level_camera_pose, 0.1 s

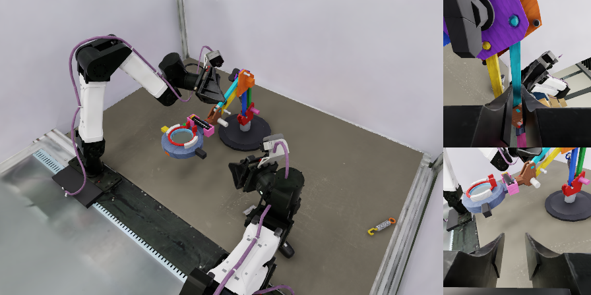R 40 586 491, -49 0 87, 85 25 47, 33. L 1 548 718, 87 -14 -48, -33 -88 -35, 11. Camera 776, 0 73 68, 100 1 0
R510646373451500587585525547033 L500637429587486452467412465011

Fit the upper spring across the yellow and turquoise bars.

R518650371460510591588531535033 L500637430587486453467412465000
